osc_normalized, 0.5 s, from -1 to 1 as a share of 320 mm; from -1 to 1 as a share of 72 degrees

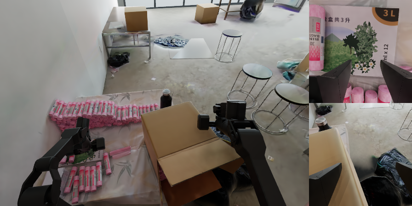R 356 -292 296, 80 -2 -60, -3 -100 -1, 86. L 324 349 65, 20 16 -97, 27 -96 -11, 43. Camera -61 -25 819, 71 1 -71, 0 -100 -1

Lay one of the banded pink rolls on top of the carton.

[0.000, 0.000, 0.000, 0.000, 0.000, 0.000, -1.00, -0.152, -0.262, -0.030, 0.012, -0.190, 0.048, -0.01]
